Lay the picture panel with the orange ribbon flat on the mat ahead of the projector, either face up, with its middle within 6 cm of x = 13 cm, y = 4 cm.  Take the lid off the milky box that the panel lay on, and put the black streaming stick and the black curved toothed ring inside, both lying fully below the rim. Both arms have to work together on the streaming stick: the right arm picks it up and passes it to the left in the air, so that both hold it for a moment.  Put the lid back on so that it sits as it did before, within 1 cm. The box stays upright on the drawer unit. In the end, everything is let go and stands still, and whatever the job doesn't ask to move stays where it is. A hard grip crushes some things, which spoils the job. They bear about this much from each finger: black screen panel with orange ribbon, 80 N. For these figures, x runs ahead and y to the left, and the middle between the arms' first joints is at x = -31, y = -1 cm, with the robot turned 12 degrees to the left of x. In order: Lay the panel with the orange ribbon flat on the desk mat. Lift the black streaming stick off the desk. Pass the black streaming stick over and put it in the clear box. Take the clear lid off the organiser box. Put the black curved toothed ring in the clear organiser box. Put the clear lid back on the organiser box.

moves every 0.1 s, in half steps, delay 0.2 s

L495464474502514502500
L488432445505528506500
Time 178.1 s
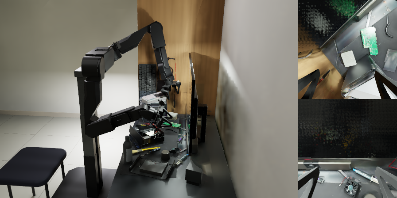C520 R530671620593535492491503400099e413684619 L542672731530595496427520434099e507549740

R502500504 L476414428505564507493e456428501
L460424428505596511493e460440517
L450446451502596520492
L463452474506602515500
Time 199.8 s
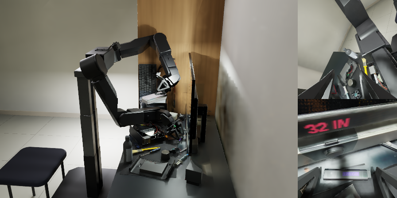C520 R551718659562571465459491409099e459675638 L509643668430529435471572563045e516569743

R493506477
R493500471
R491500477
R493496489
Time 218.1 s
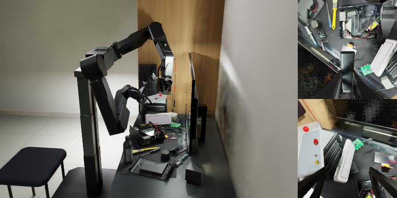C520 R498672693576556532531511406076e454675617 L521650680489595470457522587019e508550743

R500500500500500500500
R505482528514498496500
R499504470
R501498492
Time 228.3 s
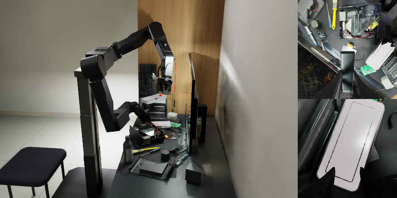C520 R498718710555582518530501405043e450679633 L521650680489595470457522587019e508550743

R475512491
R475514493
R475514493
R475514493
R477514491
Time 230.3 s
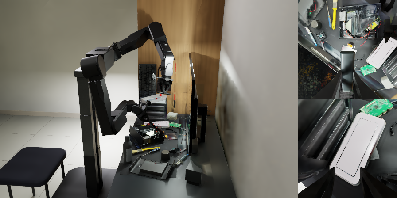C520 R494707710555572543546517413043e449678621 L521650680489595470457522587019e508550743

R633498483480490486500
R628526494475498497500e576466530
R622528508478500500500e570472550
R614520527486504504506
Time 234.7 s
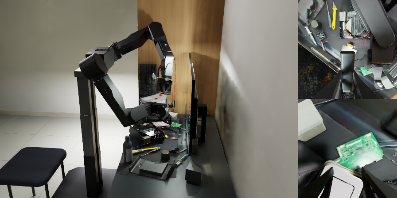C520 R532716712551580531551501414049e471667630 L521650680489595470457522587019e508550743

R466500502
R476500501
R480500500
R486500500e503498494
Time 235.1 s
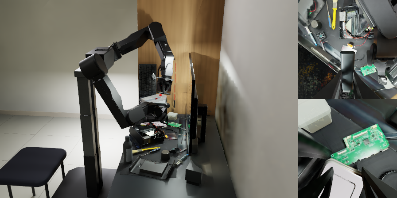C520 R527716712551580532552501414049e469669629 L521650680489595470457522587019e508550743

R488500499e505496493
R492498499
R498496498
R498496498
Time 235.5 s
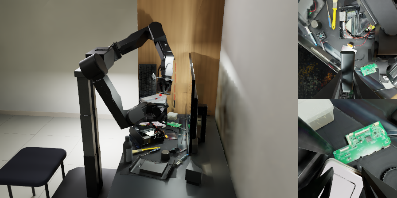C520 R525716712551580532551501414049e469669629 L521650680489595470457522587019e508550743

R498496498
hold
hold
hold
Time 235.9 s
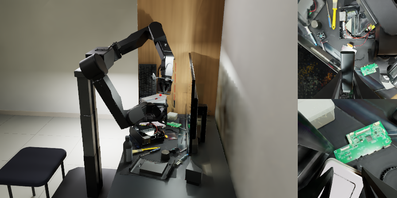C520 R525716712551580532552501415049e469669628 L521650680489595470457522587019e508550743

R494500497
R488500497
R486500498
R486498500
R486492502
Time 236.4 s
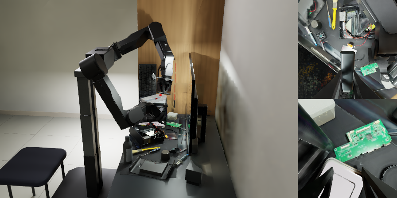C520 R524716711551580532553500415049e468669627 L521650680489595470457522587019e508550743

R488484503
R498468498500506502500
R507456491500512502500
R524454481502522502494
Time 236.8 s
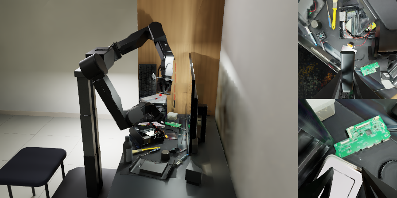C520 R521715709548583528550500413049e468669626 L521650680489595470457522587019e508550743

R533460468500532504494
R544468463500534502491
R543472469502532502494
R535486470500526502491
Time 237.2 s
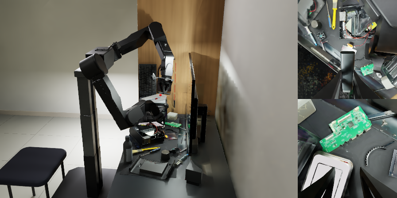C520 R523713701548586517533500406041e468669626 L521650680489595470457522587019e508550743

R532494476500518502494
R525496487502510500494
R521496494504506498500
R516492498
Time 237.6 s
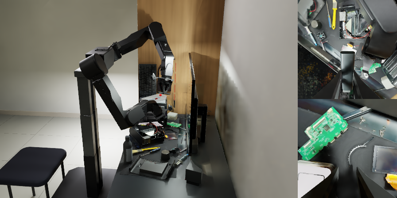C520 R527714694547588509520499402029e468669625 L521650680489595470457522587019e508550743

R510494501
R510494503
R510494503
R510494503
R508492503
R507494505
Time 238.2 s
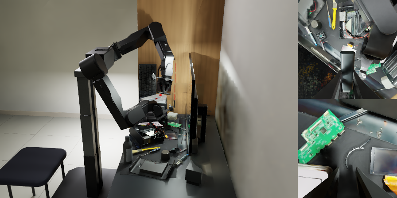C520 R528713693548587509519500402028e468669625 L521650680489595470457522587019e508550743

R504496504
R502496504
R501496506
R501496506
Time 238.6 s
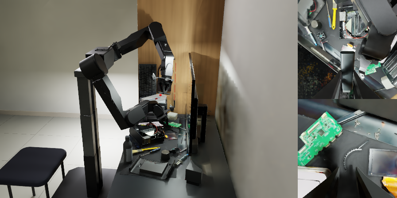C520 R529713693548587509519500402028e468669625 L521650680489595470457522587019e508550743

R501496506
R501496506
R500496504
hold
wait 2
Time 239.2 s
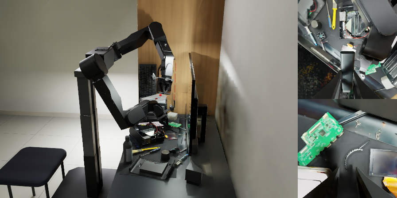C520 R529713693548587509519500402028e468669628 L521650680489595470457522587019e508550743

R513516505501518492500
R523534509502536484500
R506554515501528492500
R485568510498516502500
R491552489496512502500
R494536487496506504500
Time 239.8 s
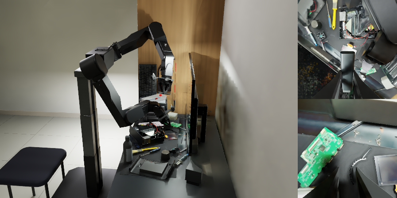C520 R534717697559581502501501400028e466671636 L521650680489595470457522587019e508550743

R490520497
R488514499
R488512501
R488512501
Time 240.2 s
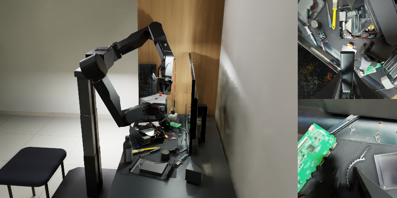C520 R535720695559581498498500400028e464672638 L521650680489595470457522587019e508550743

R490512501
R490510501
R496504500
R496504500
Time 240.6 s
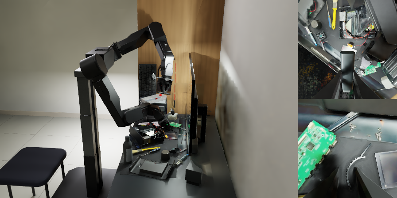C520 R534721695558582499498500400028e464673638 L521650680489595470457522587019e508550743

R496504500
R496504500
R496504500 L498504504e500498500
L494516515504500500490e497496492
R498504500 L488534534508500499490e496490482
L476548555514500498490e492484469
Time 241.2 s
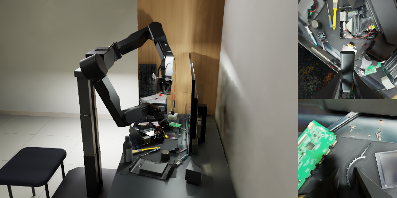C520 R534721695558581498498500400028e464673638 L522651680490595469456523587019e508550743

R498504500 L468554572518502500490e489478459
R498504500 L465548584520502498490e484472449
R498504500 L465546603522500498490e484472447
L461538621524496499490e482474448
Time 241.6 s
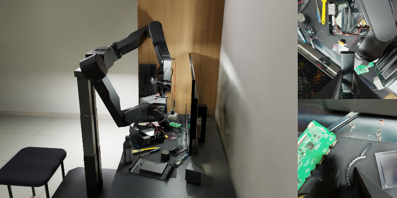C520 R534721695558581499498500400028e464673638 L519662693491597476454518587019e507548738

L462524629524492499490e482474448
L463508631524490497490e480474450
L466494627522488498490e479476454
L467484616520488496490e481480458
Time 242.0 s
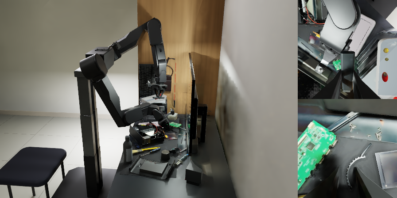C520 R534721695558581499498500400028e464673638 L512669719495599489448507585019e504545729

L474476604517488494490e482482464
R498504500 L475472583514488496490e482484470
R498502498 L483472560511490495490e485486476
L488480536507494495490e488488481
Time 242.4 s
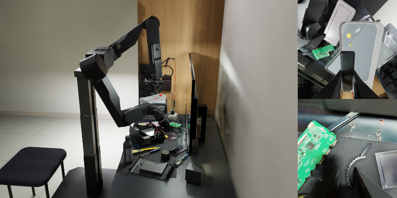C520 R534721695558581499498500400028e464673638 L508667736498600497441502581019e503543724

L494486515e490490487
L498490504
L502490500
L502490500
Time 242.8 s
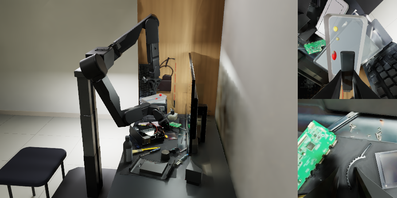C520 R534721695558581499498500400028e464673638 L507665741499600499439500579019e502542722

L502490500
L502492502
hold
hold
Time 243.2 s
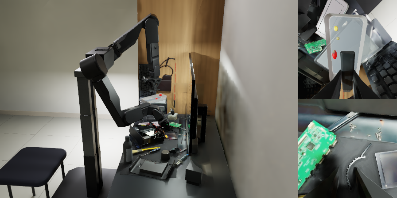C520 R534721695558581499498500400028e464673638 L507664741500600500439500579019e501541721

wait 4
L505530493
L513562486502502500490
L501580492e548568537
L493582493499502506490e547566559
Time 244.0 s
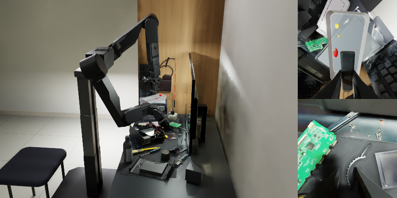C520 R534721695558581499498500400028e464673638 L509667741502600501438500579019e503544723

L495554494492496503490
L498540504
L498522500496502502514e513516541
L500514498496500502510e508510539
